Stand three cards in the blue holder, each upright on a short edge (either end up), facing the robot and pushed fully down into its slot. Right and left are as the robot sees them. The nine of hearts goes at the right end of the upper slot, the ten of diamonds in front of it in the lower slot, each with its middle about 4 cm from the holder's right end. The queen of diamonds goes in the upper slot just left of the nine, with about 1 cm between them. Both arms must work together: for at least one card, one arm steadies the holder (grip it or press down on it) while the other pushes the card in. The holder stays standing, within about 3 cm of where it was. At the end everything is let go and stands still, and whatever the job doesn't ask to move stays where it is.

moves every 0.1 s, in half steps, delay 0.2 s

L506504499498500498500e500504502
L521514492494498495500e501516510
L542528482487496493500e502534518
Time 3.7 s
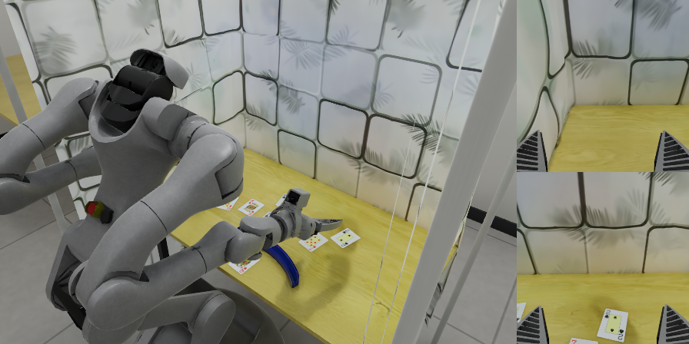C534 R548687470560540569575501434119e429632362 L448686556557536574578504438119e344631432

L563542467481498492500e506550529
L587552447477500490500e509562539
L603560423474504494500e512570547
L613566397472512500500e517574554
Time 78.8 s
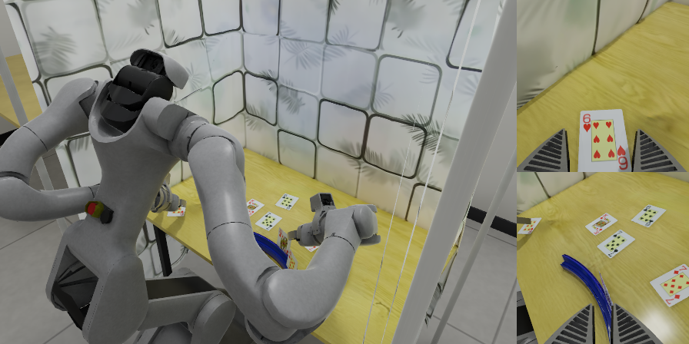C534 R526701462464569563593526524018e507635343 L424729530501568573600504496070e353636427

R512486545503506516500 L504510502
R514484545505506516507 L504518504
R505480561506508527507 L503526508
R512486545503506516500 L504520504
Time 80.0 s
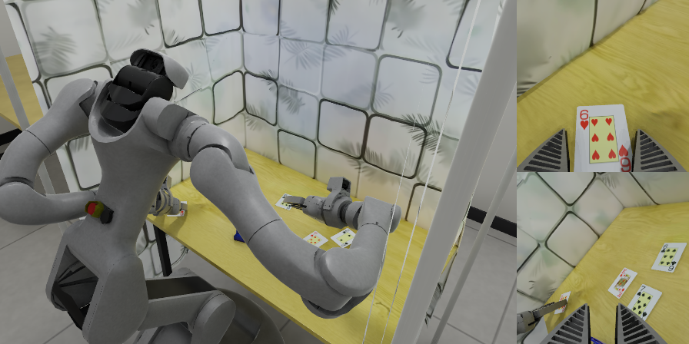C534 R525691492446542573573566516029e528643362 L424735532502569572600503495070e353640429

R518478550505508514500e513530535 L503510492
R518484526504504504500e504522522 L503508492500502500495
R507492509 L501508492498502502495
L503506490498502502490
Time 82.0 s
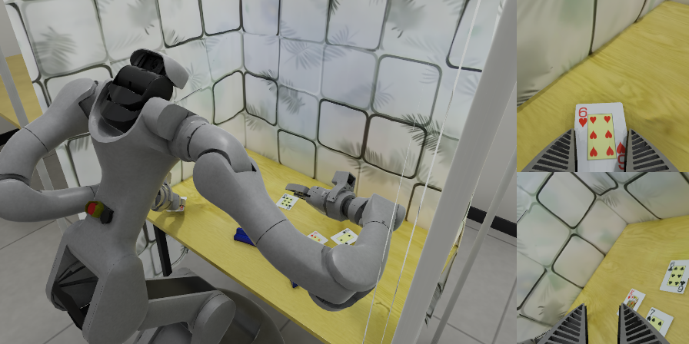C534 R527688500445535576567572515033e531647367 L425729531502569572600503495053e352637428

L498488496
L498490498
L498490498e503486490
L498494498e503488490
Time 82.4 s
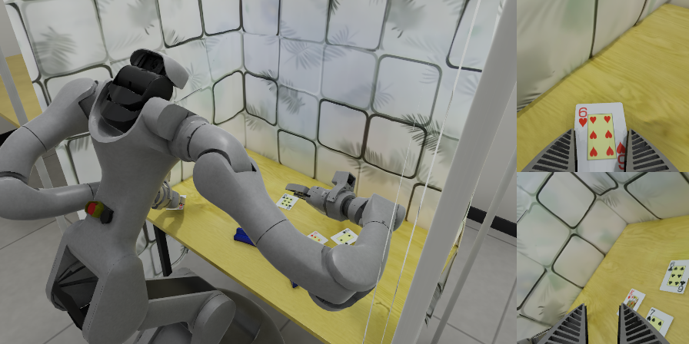C534 R527688500445535576567572515033e531647367 L425727531502569572600503495053e352636428

hold
hold
hold
hold
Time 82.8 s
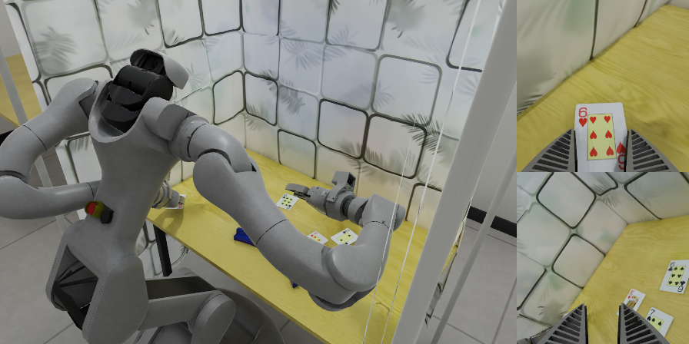C534 R527688500445535576567572515033e531647367 L425726530502569572600503494053e352635427

L506498503500502498500e498500502
L521496512505506494500e498504504
L542492524509510491500e499514510
L565486536513516487500e501524514
L584478546518522483500e502532520
L600470547522526480500e504536524
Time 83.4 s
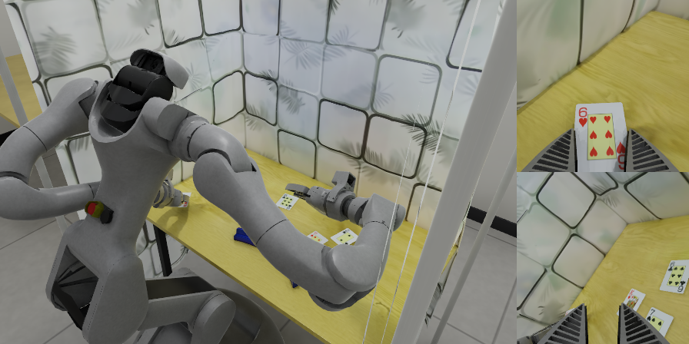C534 R527688500445535576567572515033e531647367 L435724535514564576599496485053e352638429

L616460546526530478500e506542529
L625450541528534476500e507546533
L632442534530538477500e509548535
L635436520532542477500e511548539
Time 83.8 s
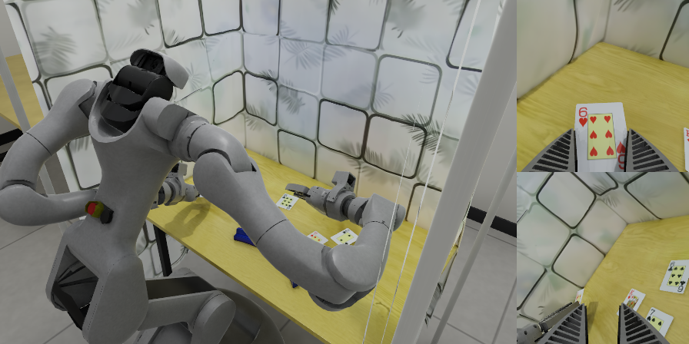C534 R527688500445535576567572515033e531647367 L460716543541545579591486461053e354646434

L634432504532546479500e512550541
L627430489534548481500e514548545
L619434474533550485500e516548548
L606442459533550487500e516544548
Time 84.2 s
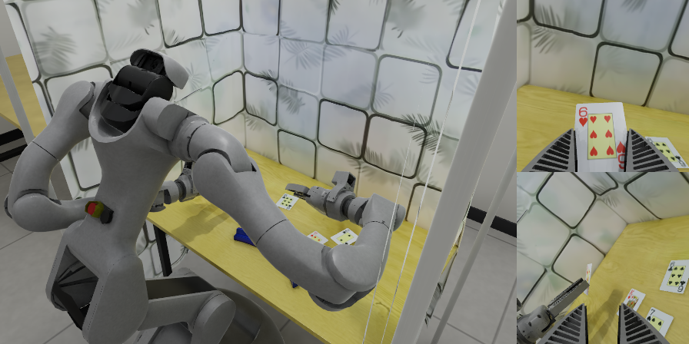C534 R527688500445535576567572515033e531647367 L487703542572521566569486429053e356655442

L593452446533550489500e518542548
L578464439533548493500e518540548
L562476435530546497500e518536548
L548488434530544499500e516532546
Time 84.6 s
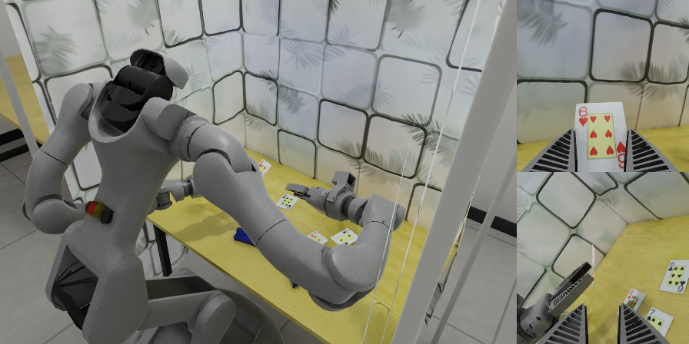C534 R527688500445535576567572515033e531647367 L504695531590505542542499409053e359662450

L535498439528540500500e516528542
L525506446524534502500e517524538
L516510455520530502500e513520533
L507512464516524501500e512516529
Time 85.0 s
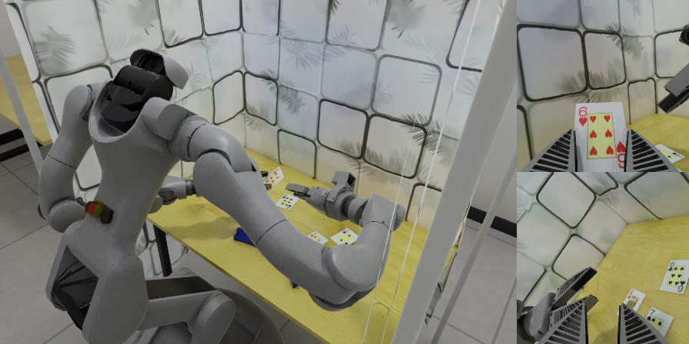C534 R527688500445535576567572515033e531647367 L511695517599501515514517402053e362668457

L504510476512516501500e508510521
L501506486508510501500e505506512
L500502496504504500500e501502506
hold
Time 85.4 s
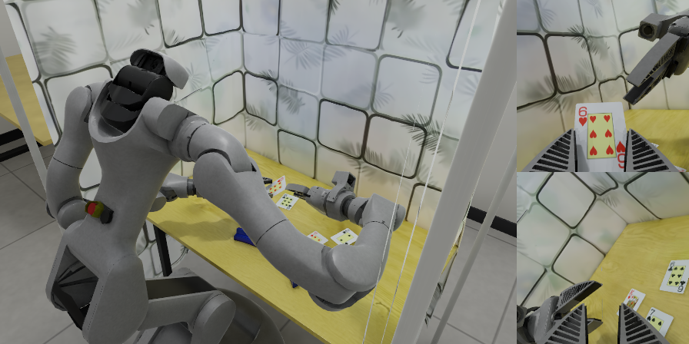C534 R527688500445535576567572515033e531647367 L512698511600501502501524403053e364670461

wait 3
R484512523492492497495
R468522545486486497495
R488502551491488493490
R500490542499494494490
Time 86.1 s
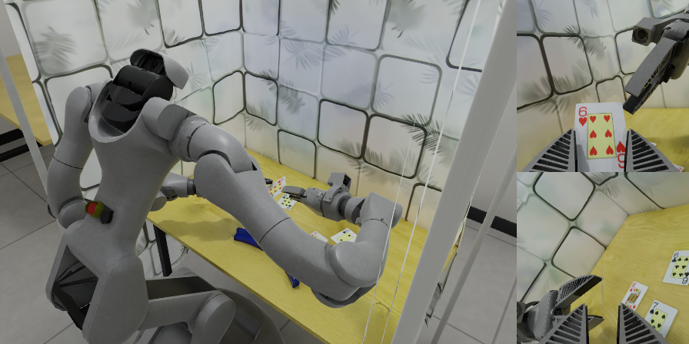C534 R521694502441539570566574514029e533648371 L512698511600501501501525403053e364670462

R495496532502500496490e500524528
R497500516502500498490e493520513
R497498506500500500492
R502496504500500500495
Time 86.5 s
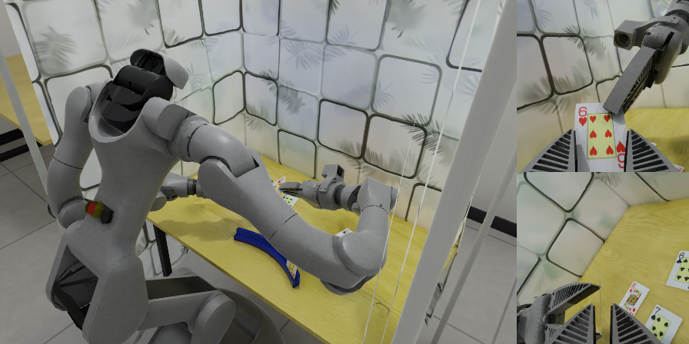C534 R520693508440541568567572515009e537650378 L512698511600501501501525403053e364670462

R500498502500500500495
hold
hold
hold
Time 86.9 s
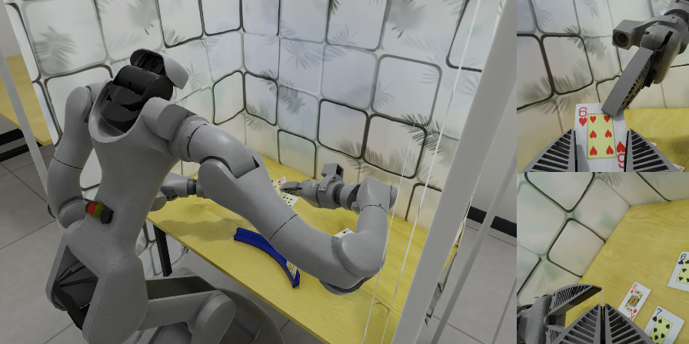C534 R520693509440541568567573515001e537651379 L513698511600501501501525403053e364670462

hold
L500500500500500500517
L500500500500500500517
L500500500500500500511
hold
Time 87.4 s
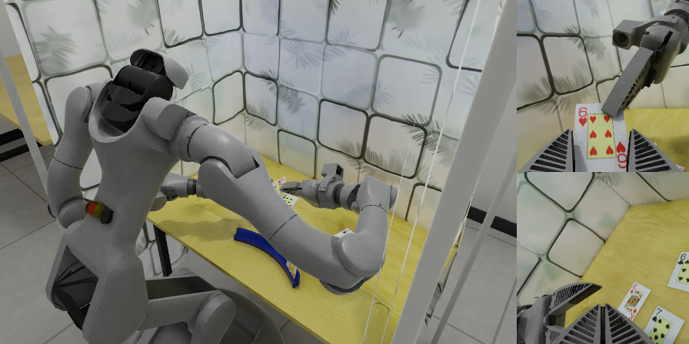C534 R520693509440541568567573515001e537651379 L513698511600501501501525403067e364670462

hold
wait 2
L470502497
L440504495
L443504491
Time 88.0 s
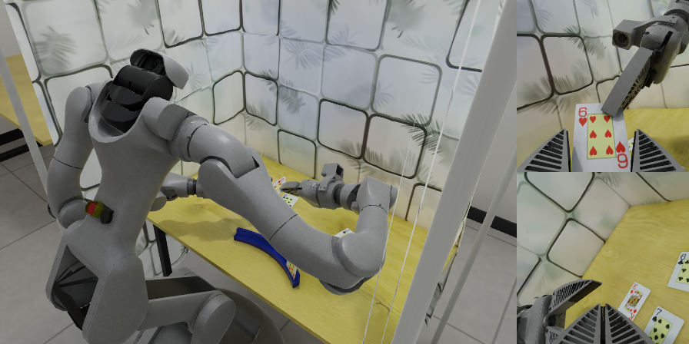C534 R520693509440541568567573515001e537650378 L509698512600501502501526403068e362669461

R509502471501498490500 L467510485495498510495
R517506443504496478500 L481514482492494517495
R512518427502494476500 L485520483490492521490
R503524420498494478500 L488522481488492521490
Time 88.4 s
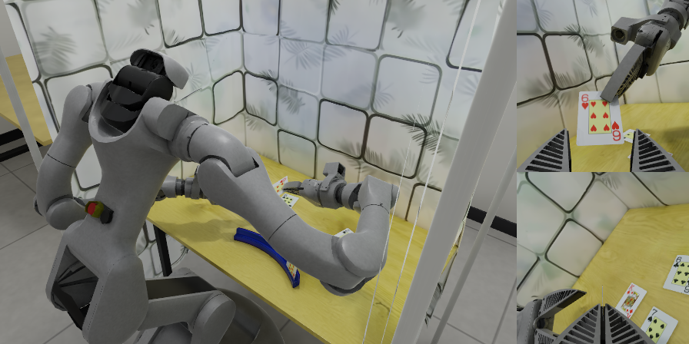C534 R524692505444545569573566517001e536647374 L502700510600507503501524403064e357664457

R503524418498494478500e453492444 L490524479488492521490
R497526419500494482500e446504449 L492524479488492519490
R499520424500496482500 L492524481490492519490
R505518424500494480500 L490524481490490521490
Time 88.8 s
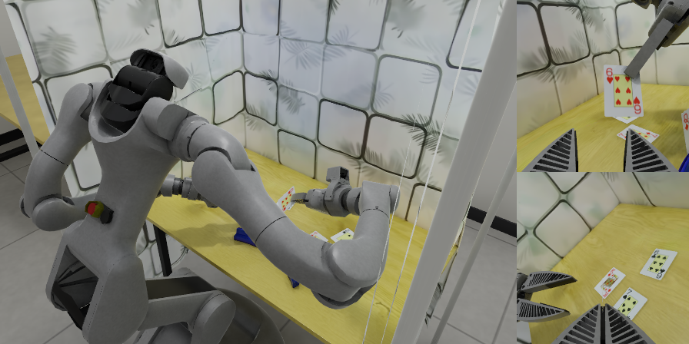C534 R528694490450554568584551521001e529642362 L500704505597522506502518402047e355659449

R502516426502494480500 L490522481490490519490
R506514428502494480500 L490524481488492519490
R506512426502494480500 L490526481488492521490
R508512428502496478500 L490522481490492521490
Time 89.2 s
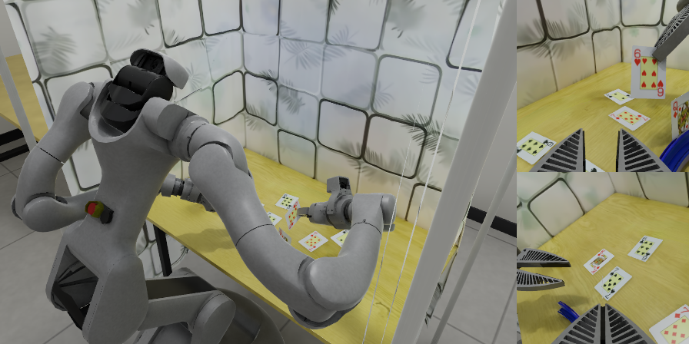C534 R532696476458561567590535525001e518641352 L499709501593536510505512401031e355655443

R508512428504496478500 L490522481490490519490
R508510426504494478500 L490524481490490519490
R510508429502496478500e437464458 L487524483490490519491
R506510428502496476500e433456458 L489534485490492519493
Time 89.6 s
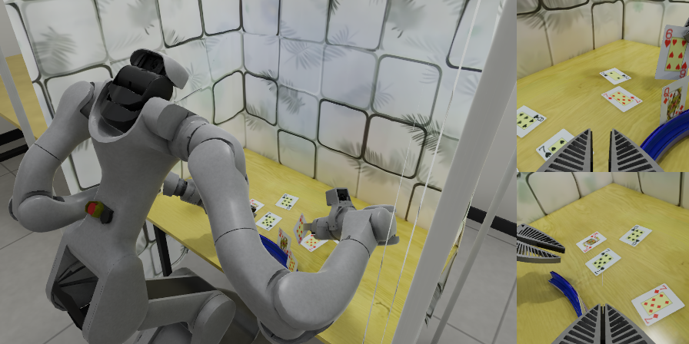C534 R536698462467566567594518529001e505637344 L497714496586550512509508401014e358654438

R502518430502494476500 L491540487491494515495e512512503
R501514442502496480500 L495534492493494511495e507512509
R486514471501498490500 L494522495497496508500
R473518492e485470487 L496508500
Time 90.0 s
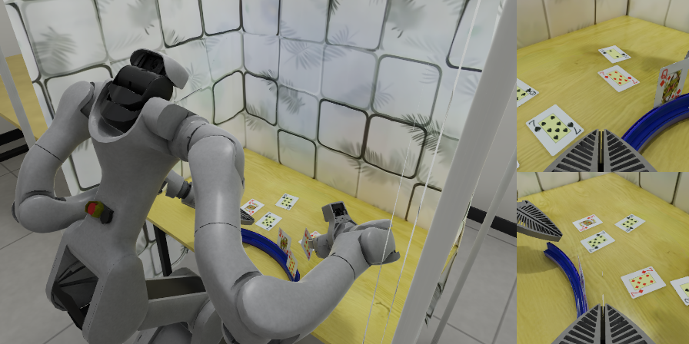C534 R538700449477570568595501532001e493632338 L495721493579560512513503401000e360654437

R472518500e495470488
R472518498
R478514500
R484512501
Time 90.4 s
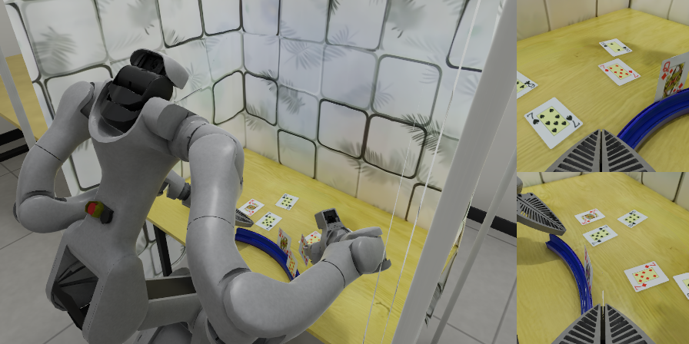C534 R534703448477570568595500532001e489628336 L495721493578561513514503401000e360655437

R486510501 Le493504511
R488508501 Le493504511
R488508499e500488496
R488510499e500488496
